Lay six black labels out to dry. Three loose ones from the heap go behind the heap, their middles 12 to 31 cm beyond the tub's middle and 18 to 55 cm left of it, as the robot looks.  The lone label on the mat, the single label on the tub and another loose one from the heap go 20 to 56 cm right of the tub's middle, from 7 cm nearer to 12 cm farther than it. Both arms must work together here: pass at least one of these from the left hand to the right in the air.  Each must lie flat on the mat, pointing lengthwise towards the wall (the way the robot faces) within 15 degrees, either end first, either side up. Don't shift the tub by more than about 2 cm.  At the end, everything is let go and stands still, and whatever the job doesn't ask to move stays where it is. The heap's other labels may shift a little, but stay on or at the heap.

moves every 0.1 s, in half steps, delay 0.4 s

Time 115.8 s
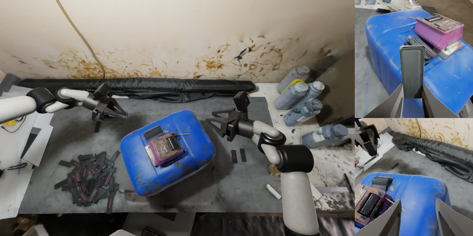C565 R520620312419533549558531575041e557609201 L452631317588538471477479405021e374561265

R437480507521488512500 L549474515500504481490e512542515
R439482508519488512500 L553476507497504480490
R437480509521488512500 L555478506497506480490
R439482508519490512500 L553478511500506481490
R455488511514494510500 L539480510501504485490
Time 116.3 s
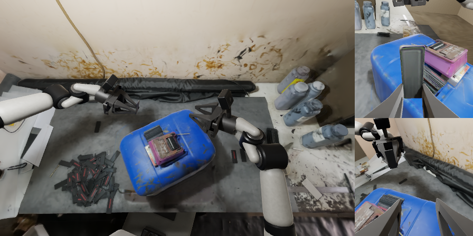C565 R505614315412516545548521585041e551615204 L464624321592523468471484406021e377569269

R463496511506494506500 L531486504500502487490
R467500509504496505500 L526492502499500492490
R474496509505496502500 L522492501500500494490
R480498509503498503500 L516492505502500493490
R484500508503498503500 L515492506502500493490
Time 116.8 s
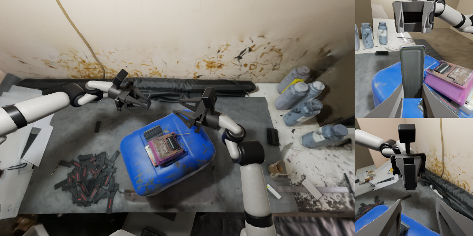C565 R493612317409505541541514590041e546619207 L473620322592512464465486407021e381576272

R485500505 L514494504
R483502506 L513494502501500496490
R486500507503498501500 L512492504502500495490
R487500506 L512494504
R493502505 L506494504
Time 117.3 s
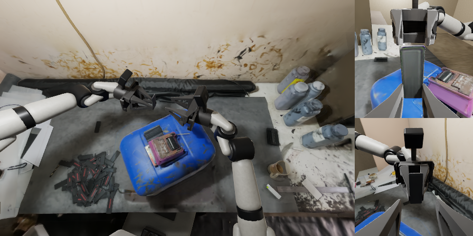C565 R488610318408501539539511591041e544621210 L477619321592508463464487408021e383578273

R494502502 L503496503
R498504501 L501496504
R498504501 L501498504
L501496504
L501496504
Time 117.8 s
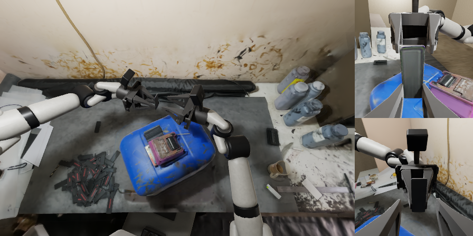C565 R486610319407501538538510592041e543621211 L479619321592506462463488408021e384580274

L501498504
hold
hold
hold
hold
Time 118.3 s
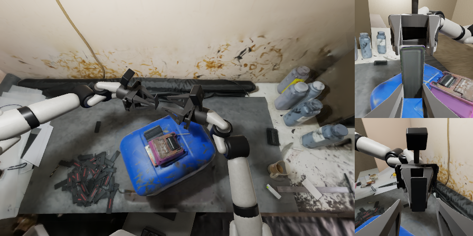C565 R486610319407501538538510592041e542621212 L479618321592506462463488408021e384580274

R486502507
R475504513
R474502515
R482496517
R487496513
R489496510
R491496510
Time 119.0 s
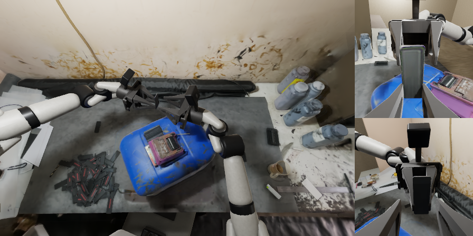C565 R482612320407501537537511592041e541622213 L479619322593505462463488408021e384580274

R488496508
R488496508
R492496507
R496496506500502500470
R499498504500502500470
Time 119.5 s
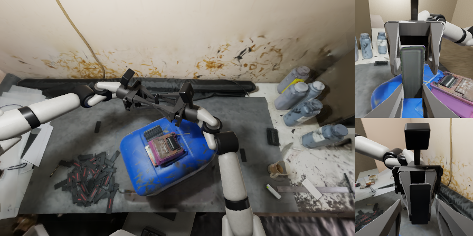C565 R478612322407500537537511592041e539622215 L479619322593505462463489408021e384580274

R501500504500502500483
R500498500500500500492
R500498500500500500492
R500498500500500500492
L498498501497500499518
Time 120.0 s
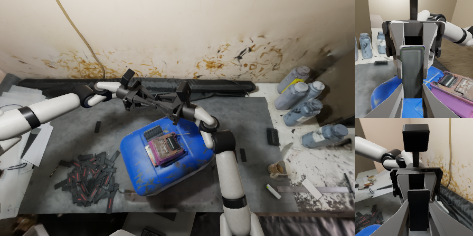C565 R477612323407500538538510592021e538622216 L479619322592506462463489408021e384580274

L498496501499500498518
R527502493492504494490 L468502500508508504514
R554506485483510489490 L439506500518516509500
R561508485485512488490 L434508504518516509500
R553518488485510488490 L442516484518512511500
R549528489481508488490 L450524458521514512500
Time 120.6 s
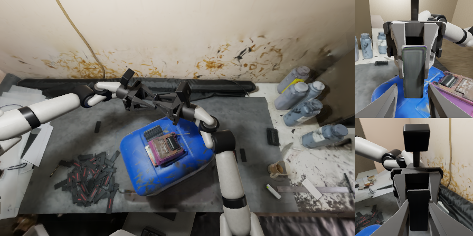C565 R478612323407501538538512592021e540622215 L478619322592506461462490408037e383579273

R553526494481510488490 L452528453519514512500
R549524496483510489490 L453532451517514513500
R550522498483510489490 L453532444519514512500
R552524499485510486490 L454530446519514512500
R552524499485508486490 L451532449519512512500
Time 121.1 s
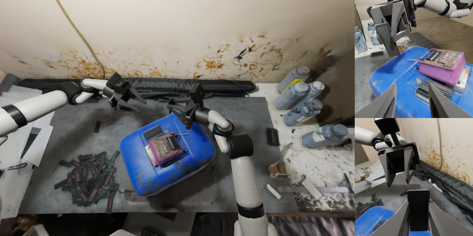C565 R492617321412517545547520586021e546618211 L464623318586521454452503412038e380575271

R554526498483510487490 L452530447519512512500
R554524498481510488490 L453530449518512511500
R556528497481510488490 L453530449519512512500
R559528499480510486490 L452530447519512512500
R557526499483510487490 L455526450517512511500
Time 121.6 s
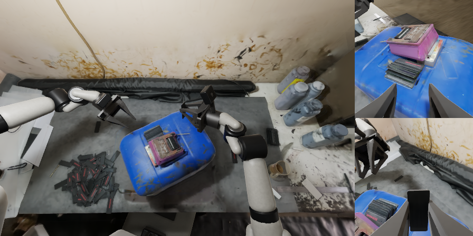C565 R504624320418532548556526578021e551614210 L452632304576540450441513421038e374569266

R563528499482512485490 L454528452518512511500
R569532497480514484490 L455530448521514512500
R556526497483512487490 L465522459514510510500
R557524499485510486490 L466522463511508509500
R565530499480512484490 L465526461516510509500
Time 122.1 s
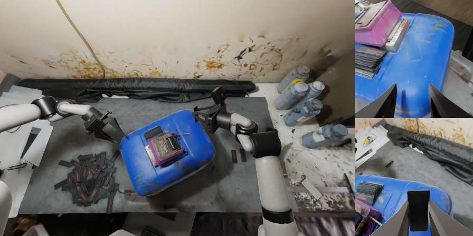C565 R515630320425546547563531571021e555609210 L443639294568554451432520429038e371562262

R556526497483510487490 L471522464511508509500
R552524497483508487490 L472520467511510507500
R562530496480510486490 L469526466515514507500
R553524494483510487490 L474522469509510507500
R551520495483510489490 L475522471509514507500
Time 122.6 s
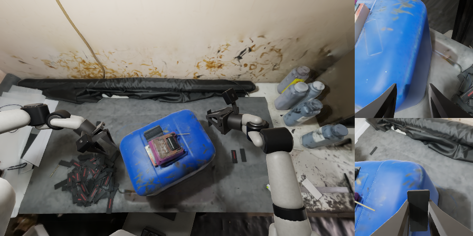C565 R529637320435560546573533559021e558604212 L434646285558567453425523438038e369557259

R557530493478510486490 L471526472516520509500
R552522497483510489490 L479520476511516507500
R543520496483508489490 L478522474511514507500
R548530492478510486490 L471532470516520509500
R537524491484508491490 L479524476511514507500
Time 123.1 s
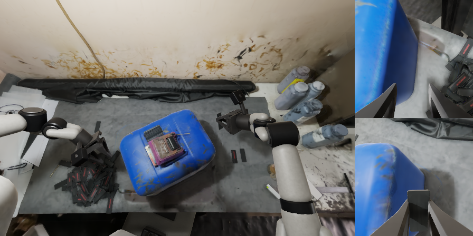C565 R543646319448575540583532546021e560599216 L427653278547576456415525453038e369555257

R531522491487508492490 L480524477511514507500
R534534488481510488490 L473534476516518509500
R539554478475514483490 L467542465519524512500
R533556478479516482490 L467544465519524512500
R519534487487510487490 L480524479511514507500
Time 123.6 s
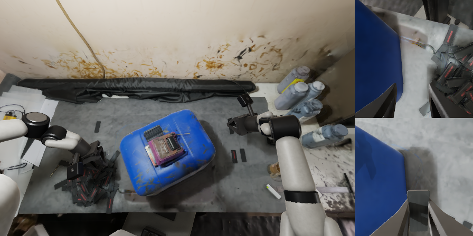C565 R553654317459585532589529536021e560596221 L422660273536584459408525469038e368554256

R511538482488510489490 L481524481511512507500
R512552473484512484490 L474532479516518509500
R510546475487510486490 L479526476511516507500
R499554466486510490490 L481524475511514507500
R501558466485514486490 L476530479515518507500
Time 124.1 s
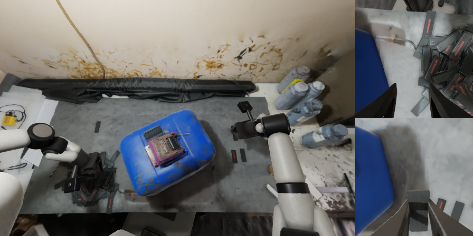C565 R560665313473593523595522523021e557597224 L416669268522592467403520489038e368554255

R497554467485512488490 L478528474511516507500
R495558466485512488490 L479528476511514509500
R501560466484512484490 L478530478516518509500
R498552471487512487490e479516512 L477528476513516508500
R493558473486510490490e477514514 L476530474513516508500
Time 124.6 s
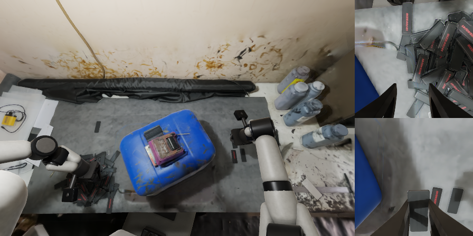C565 R560678306484598515598514513021e553602226 L410677262513595473401515504038e368555255

R499556479488508489490 L476530481515518507500
R495550487490506491490 L479526476511516509500
R492526496497504497490 L487514486506508506500
R499518496 L494518494506506504500
R506516500499502498490 L494524496508506504500
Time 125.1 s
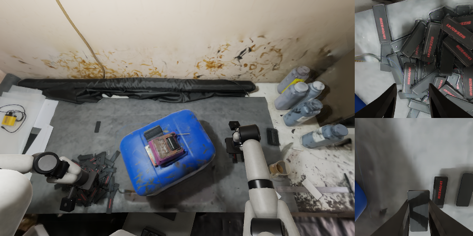C565 R561692299497600503600503503021e548608228 L406685258504599485402508521038e367557254

R506518498 L493528492506506504500
R501512502 L490522491506504504500
R499506504499502498490 L492518496506504504500
R501506504e498488513 L494516496504504505500
R503506503e500486513 L494516496503504503500
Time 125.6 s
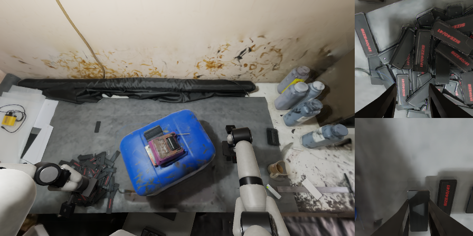C565 R560699297498600500600502501021e544609231 L403690256500599490404503528038e367561254

R505504502 L495514498505502502500
R503504503 L493512498
R501502502499500498518 L495506498
R499500503500500500518 L496504499
R501496504500500500514 L496500501
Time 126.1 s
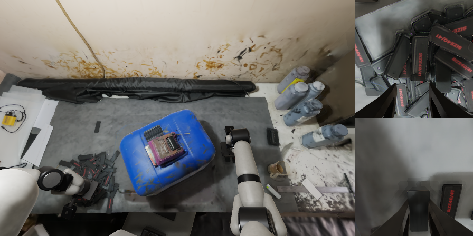C565 R560701298499600500600501500021e543609233 L403694255499600494405501531038e367565254

R503498501 L496500501
R501496502 L496500501
R501496502 L496500501
hold
hold
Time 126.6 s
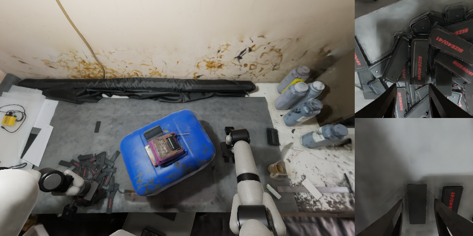C565 R560702298499600500600501500037e542608234 L402695254498600494405500531038e367566254

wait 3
L498504501501502502500
L497510503
L498512501
L498512501
L499512504502502499500
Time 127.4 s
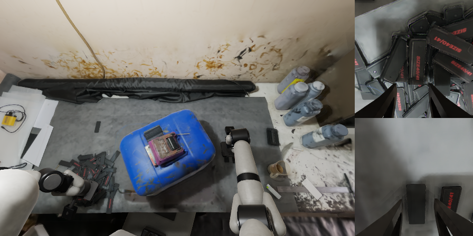C565 R560702298500600500600500500037e542608234 L402695255497600495405499531038e367566254

L498512505
L501510502
L501508504
L504506505
L503504503
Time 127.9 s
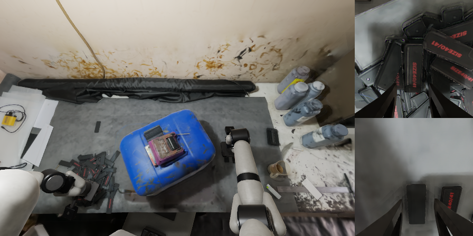C565 R560702298499600500600501500037e542608234 L400699254496600495405497532038e367569254

L505504502
L503504503
L504504505
L504504505
L504506505
